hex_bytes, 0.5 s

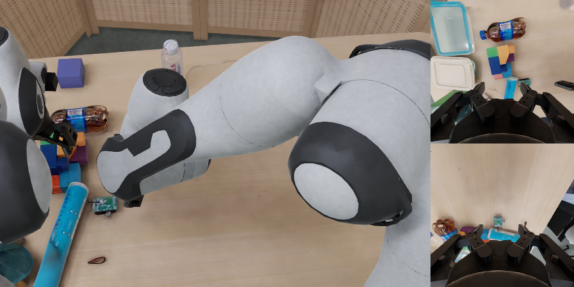R -178 962 518, -30 95 -4, 14 1 -99, 85. L -346 929 578, 1 100 1, 100 -1 -5, 85. Camera 1078, 0 84 54, 100 0 0

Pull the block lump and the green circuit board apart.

7057CB90C8077C07FC0048717C688B7F67FC6E3003
